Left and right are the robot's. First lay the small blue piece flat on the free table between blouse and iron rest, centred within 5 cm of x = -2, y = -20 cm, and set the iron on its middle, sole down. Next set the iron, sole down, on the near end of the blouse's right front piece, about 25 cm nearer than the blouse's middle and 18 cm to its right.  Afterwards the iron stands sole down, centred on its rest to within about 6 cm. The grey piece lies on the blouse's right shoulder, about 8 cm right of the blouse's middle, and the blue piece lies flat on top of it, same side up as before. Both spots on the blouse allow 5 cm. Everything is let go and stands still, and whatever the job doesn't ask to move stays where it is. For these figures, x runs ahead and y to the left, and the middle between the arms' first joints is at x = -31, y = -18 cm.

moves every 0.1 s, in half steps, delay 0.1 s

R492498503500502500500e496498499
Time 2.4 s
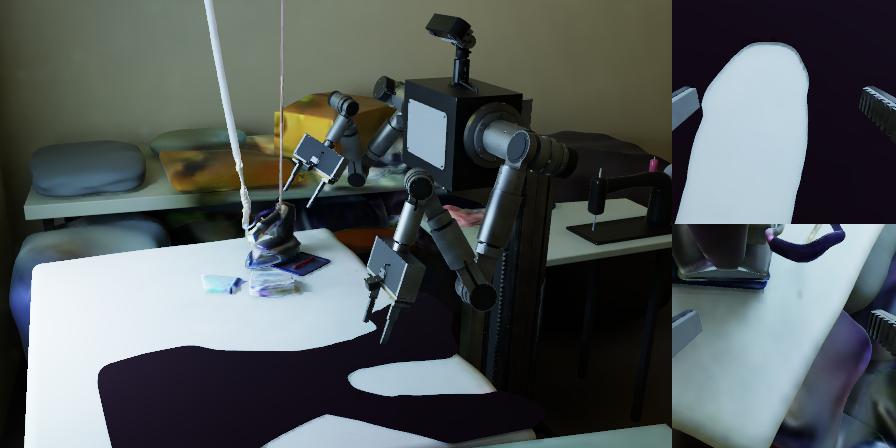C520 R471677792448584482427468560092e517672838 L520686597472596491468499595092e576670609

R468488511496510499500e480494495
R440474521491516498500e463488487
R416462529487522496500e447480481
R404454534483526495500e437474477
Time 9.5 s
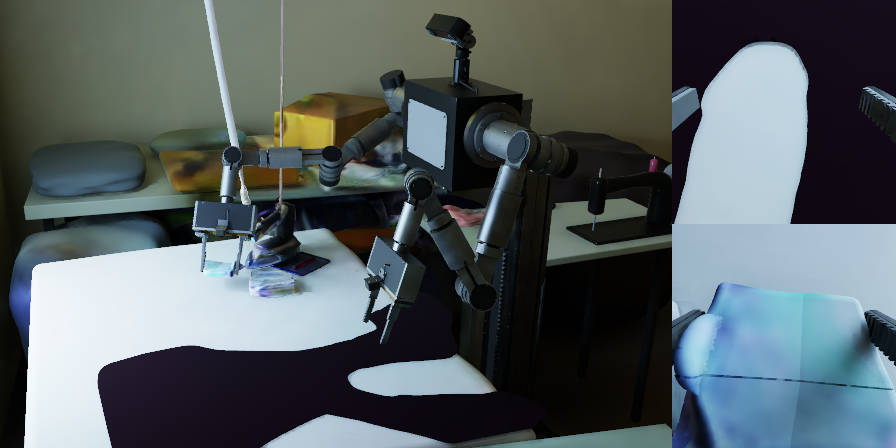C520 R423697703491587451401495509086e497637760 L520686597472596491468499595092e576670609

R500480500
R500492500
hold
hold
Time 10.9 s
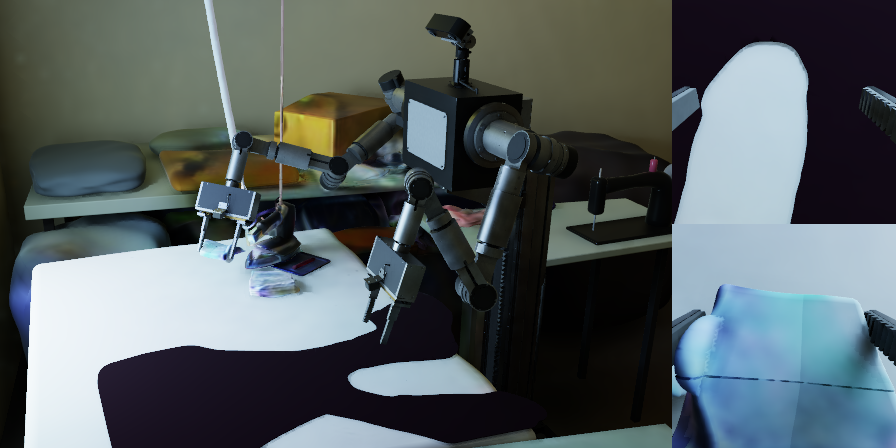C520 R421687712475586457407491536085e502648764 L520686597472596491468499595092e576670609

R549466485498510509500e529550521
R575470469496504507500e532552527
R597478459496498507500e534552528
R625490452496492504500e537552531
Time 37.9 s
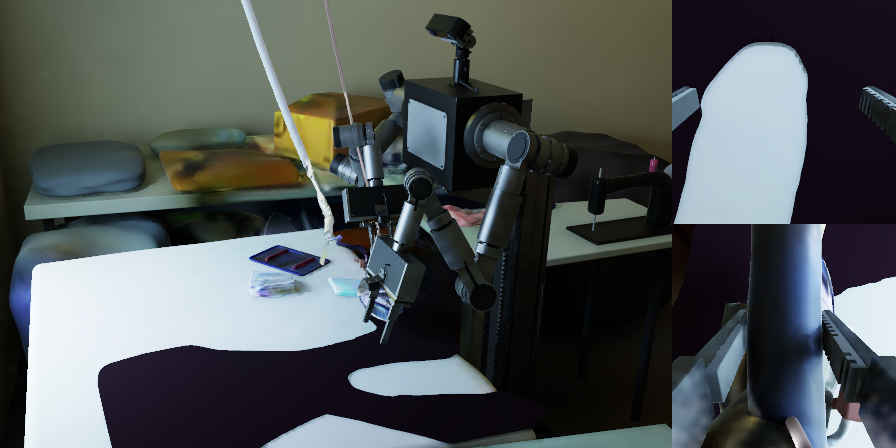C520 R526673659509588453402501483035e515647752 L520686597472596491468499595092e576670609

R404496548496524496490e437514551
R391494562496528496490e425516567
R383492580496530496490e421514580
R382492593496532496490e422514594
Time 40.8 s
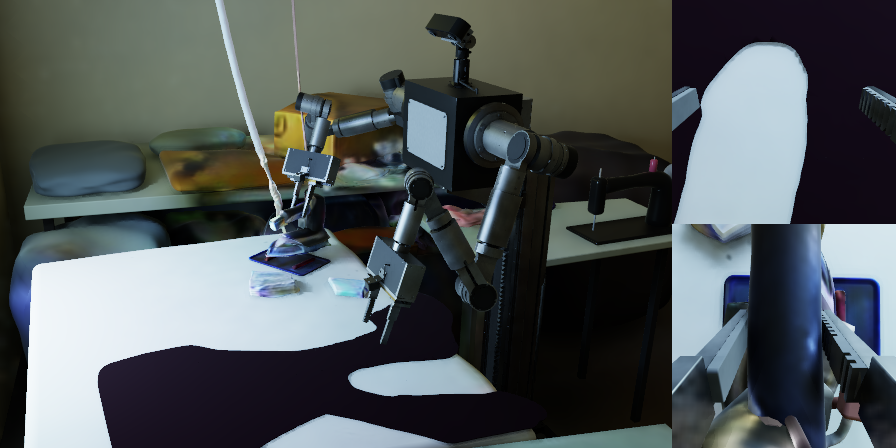C520 R472678754473589463419500559035e484646839 L520686597472596491468499595092e576670609

R503530500
R501516499
R499508499
R499510499e514522491
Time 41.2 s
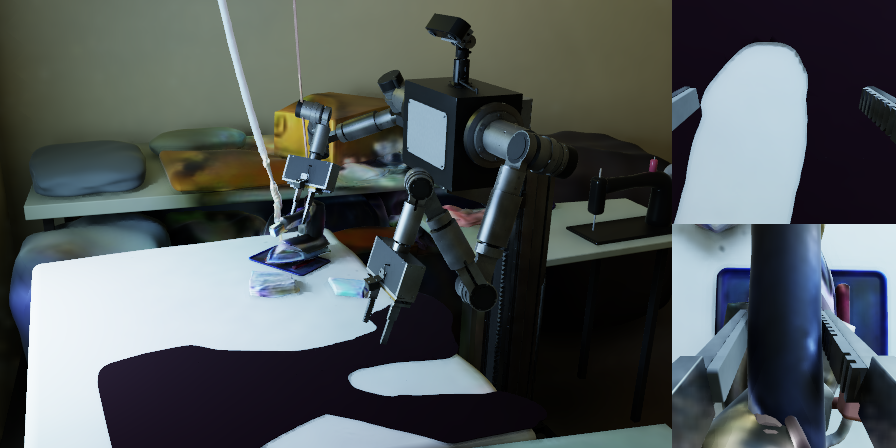C520 R472682753473589463420500560035e488651839 L520686597472596491468499595092e576670609

R497512497e517524491
R498514496
R500512497
R500512497
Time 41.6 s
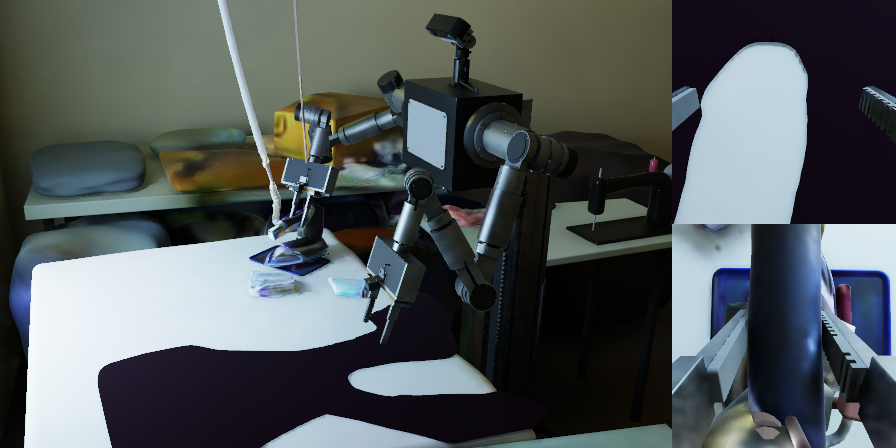C520 R472684753473589463419500559035e490654839 L520686597472596491468499595092e576670609

R499508499
hold
R501502501501498499514
R501502501503498500513
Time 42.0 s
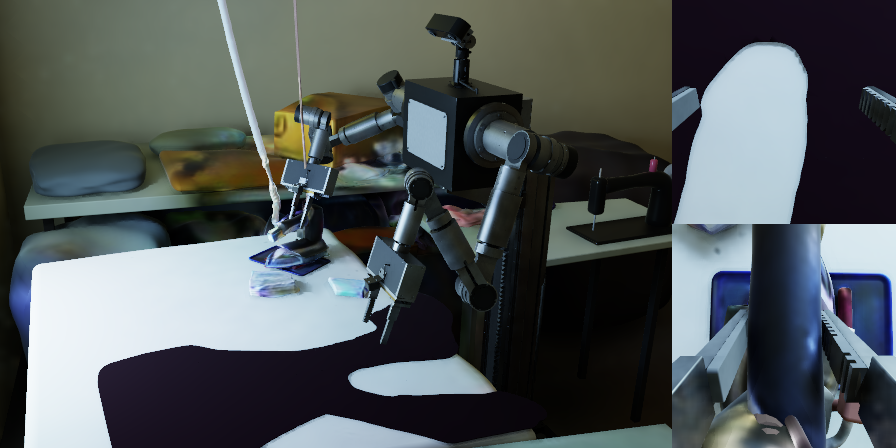C520 R471685752473589462420500559037e490654839 L520686597472596491468499595092e576670609

R501502501501500501511e505508494
Re506508497
hold
hold
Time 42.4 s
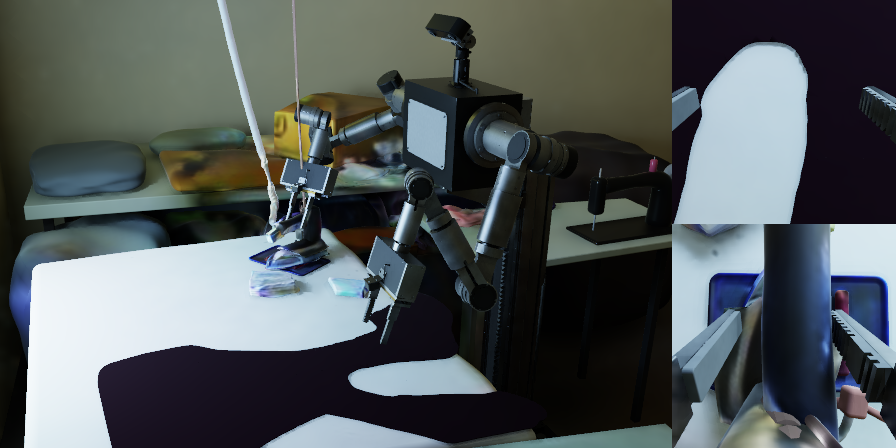C520 R471684752472588463419499559048e490654838 L520686597472596491468499595092e576670609

R499490499500500500540
R497478497500500500540
R497472497500500500533
R497470497500500500520
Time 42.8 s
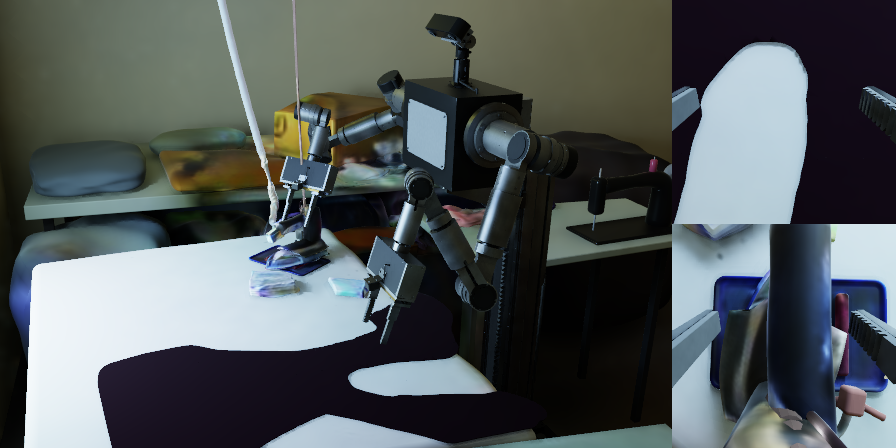C520 R471681751472588462419500559085e489653836 L520686597472596491468499595092e576670609

R496472496500500500507e492502471
R497474494e494506468
R498474496
R499474499
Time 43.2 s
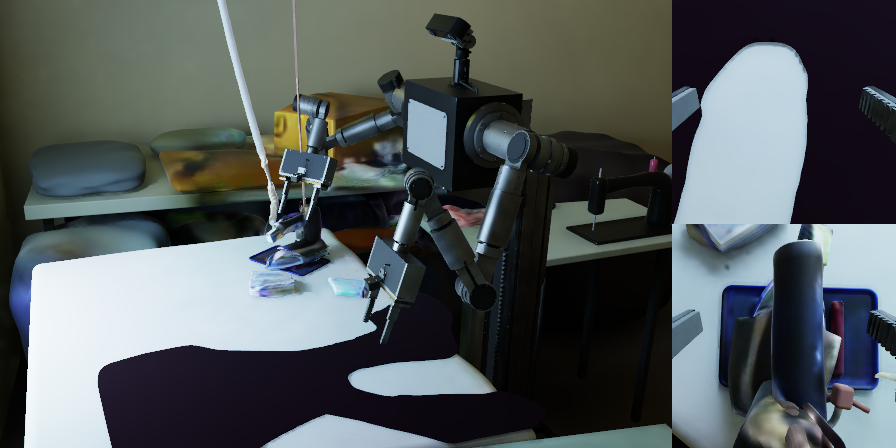C520 R470675750472588462419500559092e486652830 L520686597472596491468499595092e576670609

R497472497
R497472497e493500466
R497472497e494504462
R498474496
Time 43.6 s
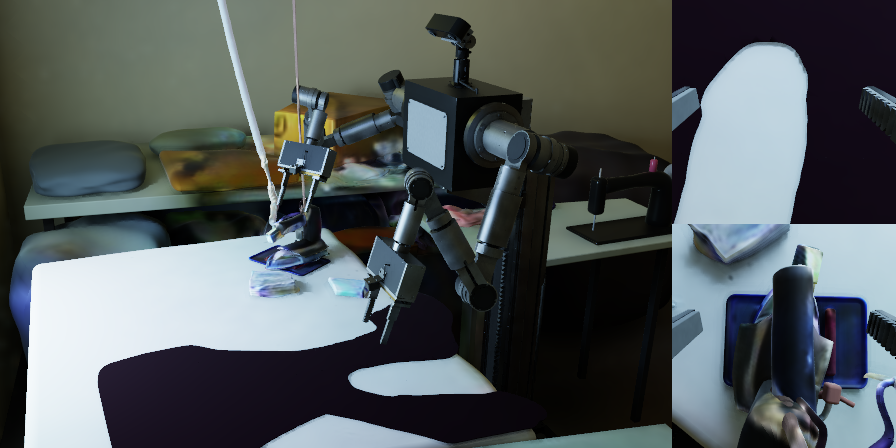C520 R470669750473589462419500559092e483651826 L520686597472596491468499595092e576670609

R500488497
hold
hold
hold
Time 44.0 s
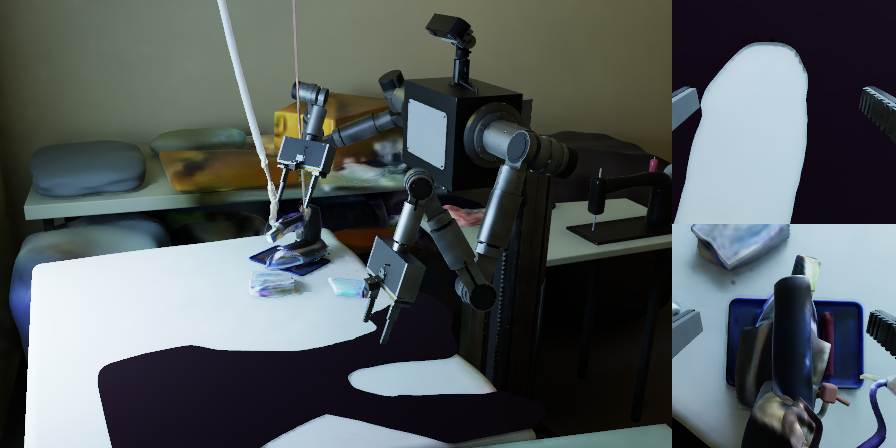C520 R469667749472588462419500559092e483650823 L520686597472596491468499595092e575670610

L492502509e496500504
L467510532506502500500e485498513
L436518566510504501500e471496525
L412522598511504500500e459492538
L396526630511506500500e448486550
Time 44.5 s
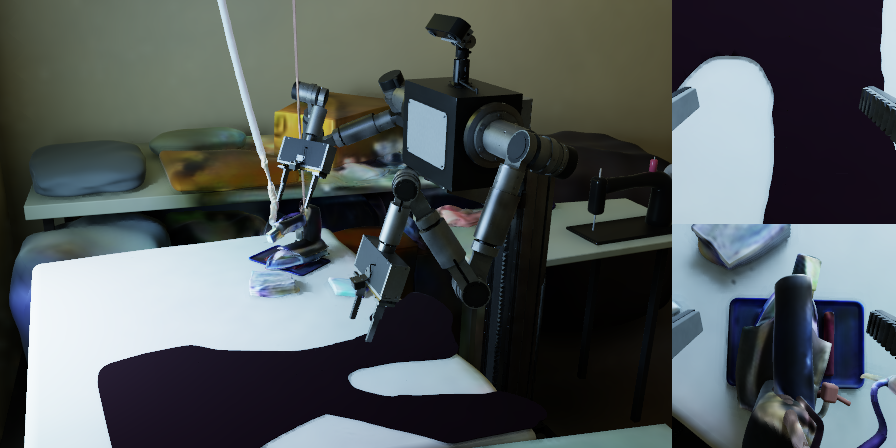C520 R469667749472588462419500559092e483650823 L507690611473596498469494595092e570669615

L388524657511508502500e443482559
L391524680510510501500e440476565
L396516698507510504500e436466572
L409510705503510508500e441462576
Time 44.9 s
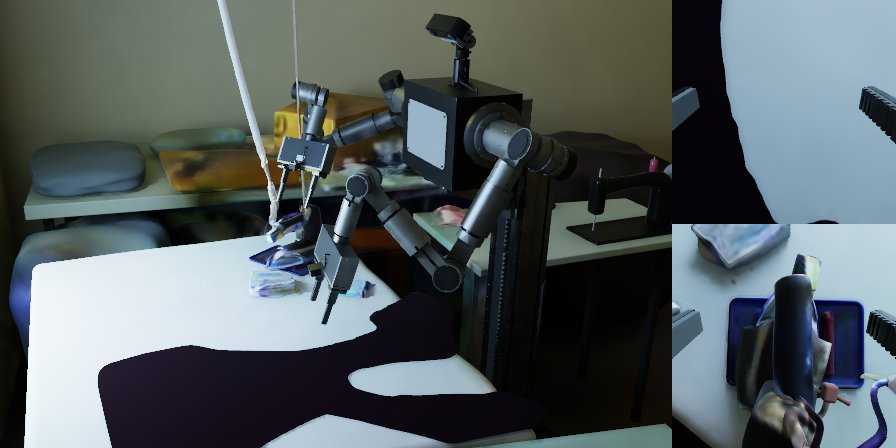C520 R469667749472588462419500559092e483650823 L484695648472596506475487596092e558664628

L425504700499510510500e445456577
L440500686498510511500e451452574
L452494665496508513500e460452570
L464494636495506514500e469456561
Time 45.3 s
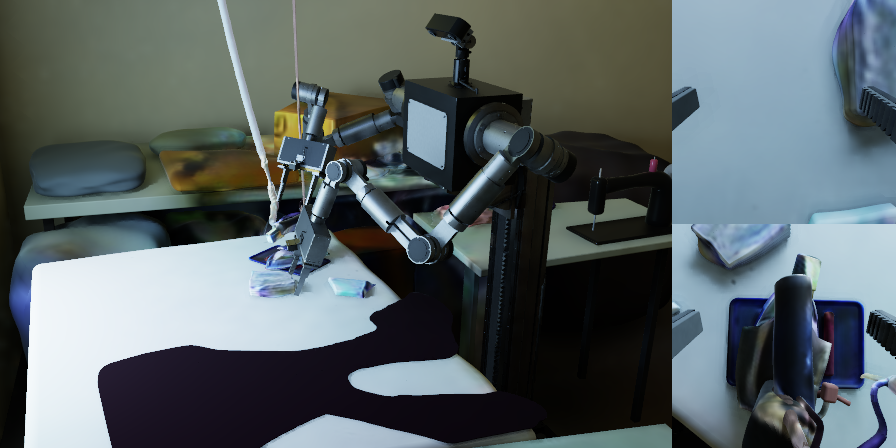C520 R469667749472588462419500559092e483650823 L472696684465594507481486597092e549656642

L472490610496506516500e478462550
L479490579498504511500e485472537
L489494544497502506500e490480523
L496496516e496494507
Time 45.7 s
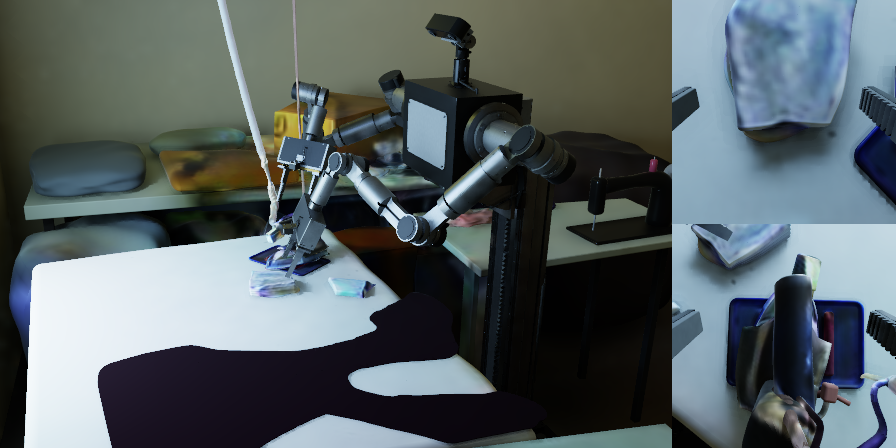C520 R469667749472588462419500559092e483650823 L466694705457590506486487598092e544649652

hold
hold
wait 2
L501512499500502500500
L503524500500506500500
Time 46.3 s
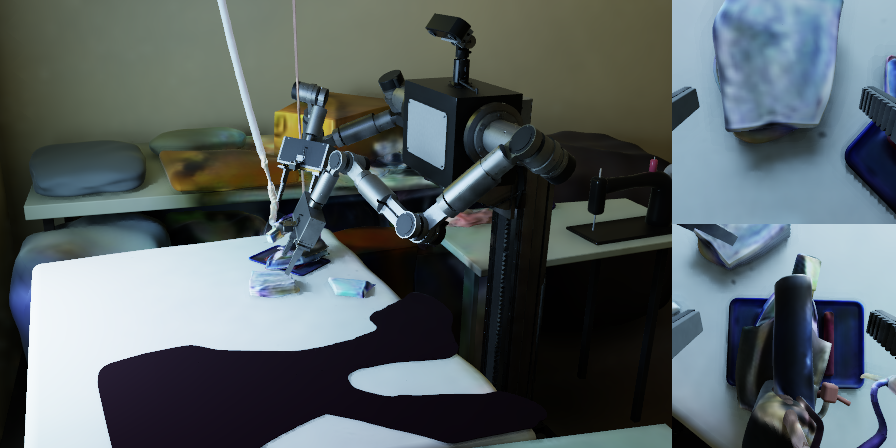C520 R469667749472588462419500559092e483650823 L466694706456590506487487598092e545649653

L503528500500508500500e525530512
L503528500500506500500e531534520
L504528498500504500500
L504530501500506500500
